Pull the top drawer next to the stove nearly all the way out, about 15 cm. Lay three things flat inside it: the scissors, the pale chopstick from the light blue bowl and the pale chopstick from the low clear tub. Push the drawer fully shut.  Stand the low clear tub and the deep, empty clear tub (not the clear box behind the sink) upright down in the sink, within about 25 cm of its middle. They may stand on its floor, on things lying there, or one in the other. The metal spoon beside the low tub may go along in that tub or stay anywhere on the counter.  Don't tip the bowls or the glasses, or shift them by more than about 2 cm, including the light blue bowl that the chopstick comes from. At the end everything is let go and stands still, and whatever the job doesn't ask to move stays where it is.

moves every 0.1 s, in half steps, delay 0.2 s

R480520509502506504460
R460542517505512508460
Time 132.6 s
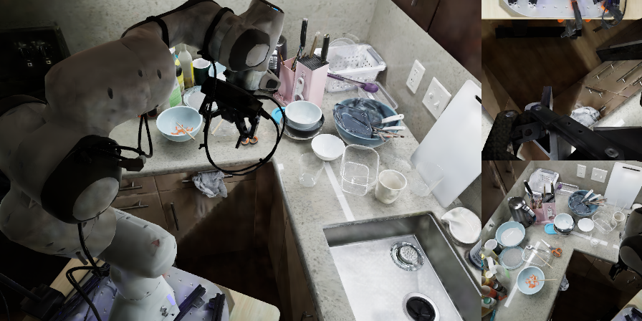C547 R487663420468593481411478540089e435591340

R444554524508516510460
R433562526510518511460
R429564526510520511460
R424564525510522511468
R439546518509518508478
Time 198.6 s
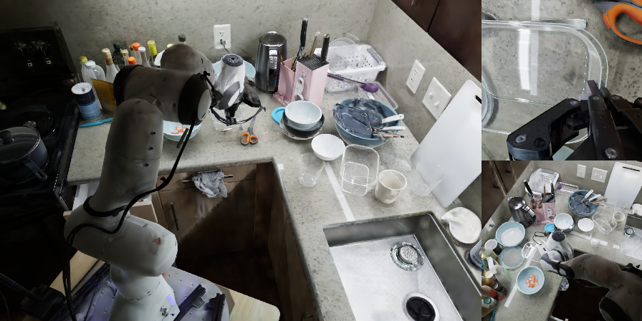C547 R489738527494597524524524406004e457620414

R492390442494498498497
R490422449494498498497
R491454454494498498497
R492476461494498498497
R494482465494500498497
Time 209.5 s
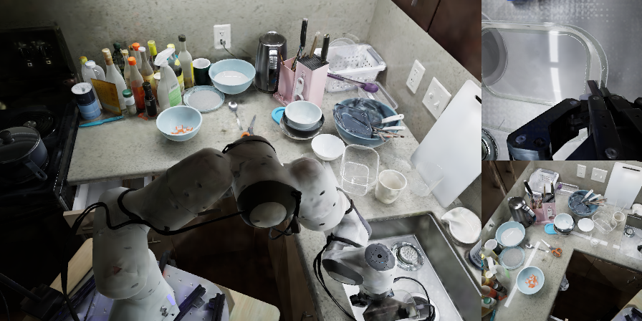C547 R602784361521598503403521484004e510640371

R502508489
R501506491
R499506490
R498506492
R497506491
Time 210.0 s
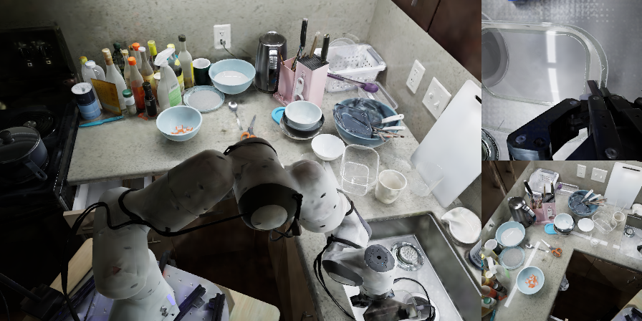C547 R603785361522598503404522484004e510641371

R497506491
R497506491
R497506493
R496506495
R497506498
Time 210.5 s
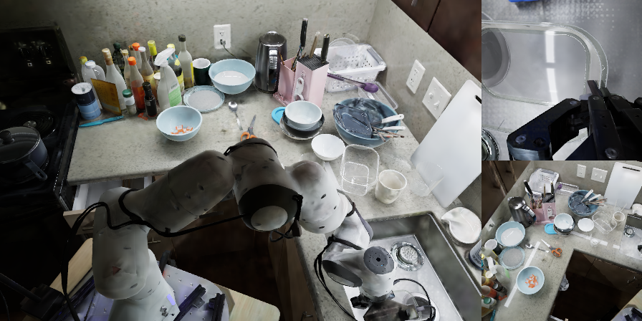C547 R603785361523597504404523483004e510642371

R496506500
R496506500
R496506500
R496506500
R496506500
R496506500
R496506500
R496506500
R496506500501502503534
R496506500501502503534
R496506500501502503532
R503494502500502500522
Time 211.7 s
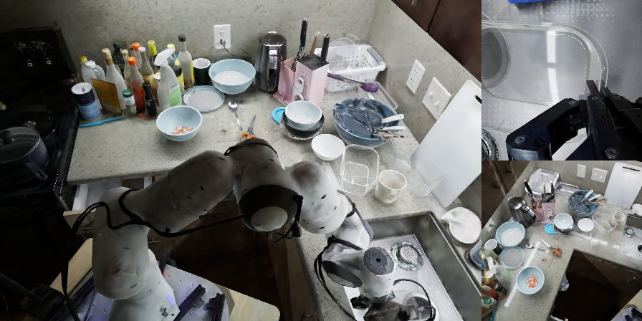C547 R603785360522597504404523483011e510642370

R511482505501500498513
R513478506
R507482504
R498486503
R494490501
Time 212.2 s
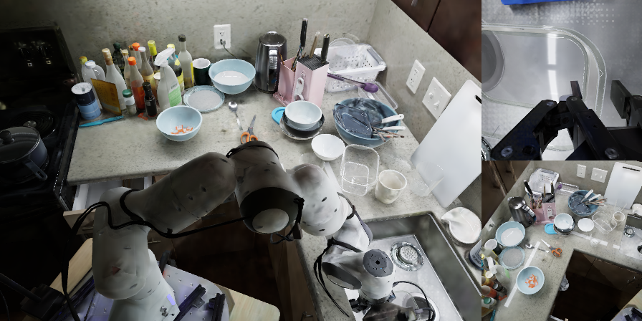C547 R603787360522597503404522483038e511643370

R492492502
R490496501
R488498500
R489498498
R485460497
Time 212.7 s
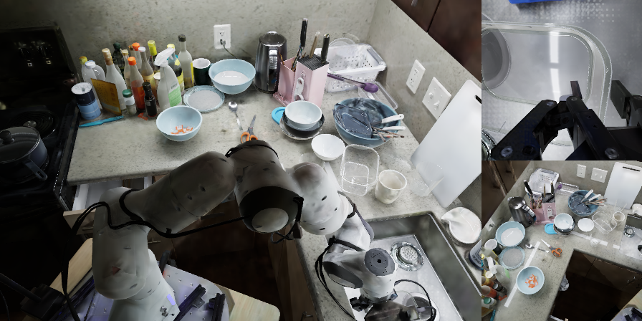C547 R604786360523597504404523483038e510642370

R479420496
R479378499
R478350500
R481336504
R481336504
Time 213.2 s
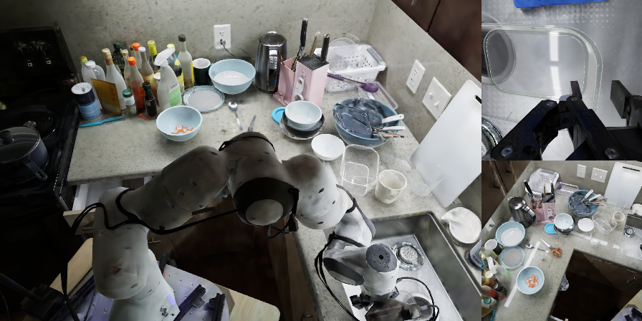C547 R603776359522597504404523484038e507635370

R481340504
R482346503
R485348505
R488350507
R490360534497488501500
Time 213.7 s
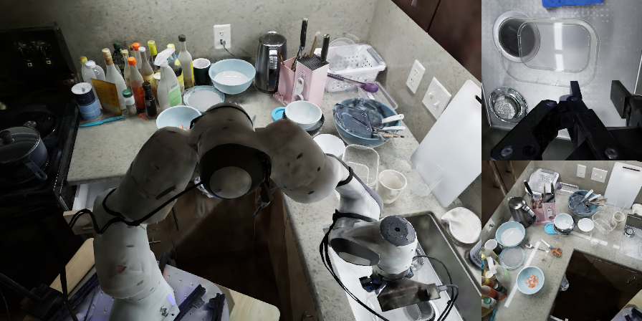C547 R602745359522597505404523484038e493616370

R493370559497478501500
R496412583497470501500
R499448594496466500500
R504478593496466500500
R511496595494462498500
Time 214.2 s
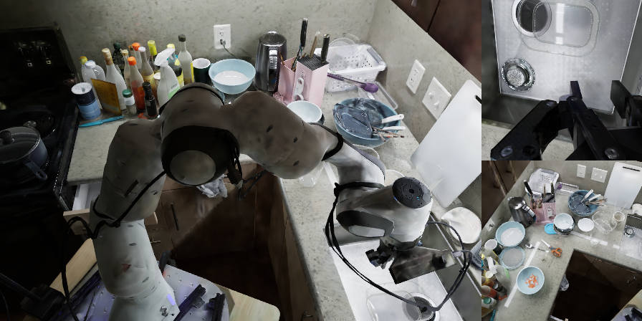C547 R600720368521598508406522475038e481605369

R515500595494458498500
R520500591494458498500
R524498592495458497500
R526500593495458497500
R527504591495458497500
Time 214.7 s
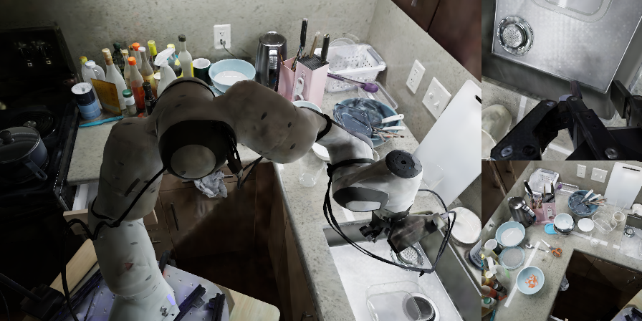C547 R597718386518598511413521456038e479604371

R530506593494456498500
R531508596494456498500
R532508594494458498500
R533510597495458497500
R532510599495458497500
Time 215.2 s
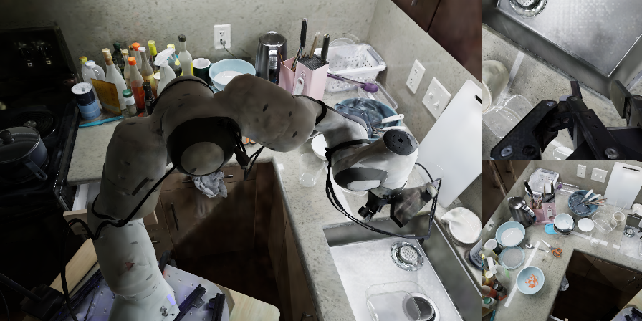C547 R597717404515598515425521437038e480606375

R533510597495458497500
R532510599497458498500
R533510600497458498500
R534512595497460498500
R533512571495468497500
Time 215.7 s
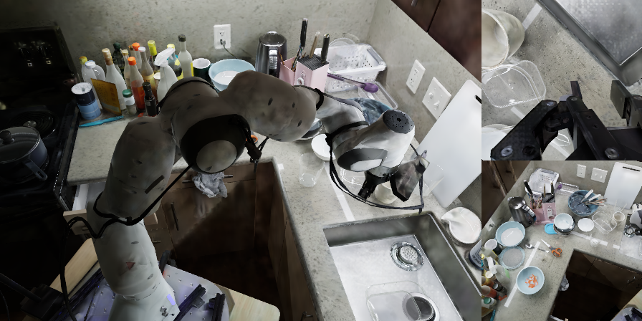C547 R596716421511598517441520422038e483609379

R534514562495472497500
R532514554498474496500
R530512553498476496500
R529512547498478496500
R527512543498480496500
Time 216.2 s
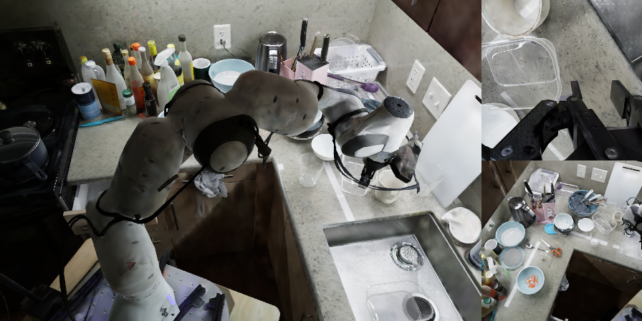C547 R597716433508598518454519413038e486613382

R526512538498482496500
R525512535498484496500
R526512533497484498500
R524512532497484498500
R524514532499486497500
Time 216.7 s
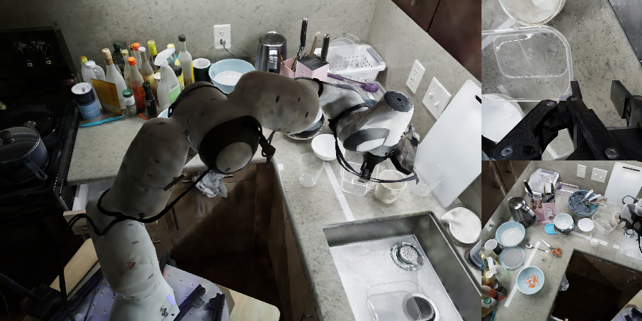C547 R598716438506598518461519410038e488615384

R525514528499488497500
R525514521499490497500
R522514517499492497500
R522512514498492496500
R522512514499492497500
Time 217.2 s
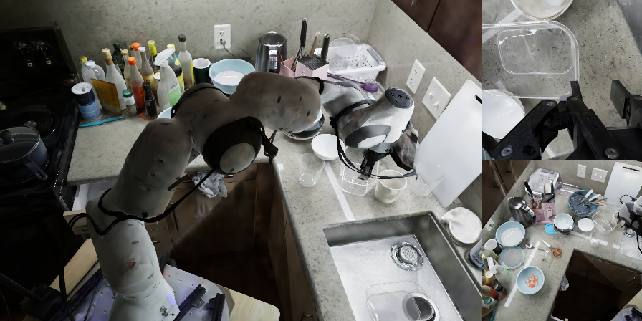C547 R598716441505598518464519409038e489617385

R522512514499492497500
R520512513499494497500
R515508510
R510502506
R506498502
